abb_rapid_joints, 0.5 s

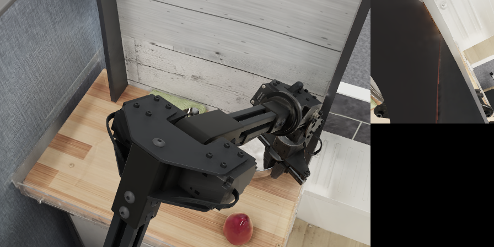R joints -17 29 5 8 54 8, 359 -101 35, 3 7 -100, -51 -86 -8, 6. Camera -20 -119 625, 55 24 -80, 40 -92 0
MoveAbsJ [-16.7,29.3,4.8,7.7,53.6,8.1], vmax, fine, tool0;
g_MoveTo 6.0;

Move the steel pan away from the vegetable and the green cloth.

MoveAbsJ [-16.9,30.5,5.2,8.2,51.6,9.2], vmax, fine, tool0;
g_MoveTo 24.5;
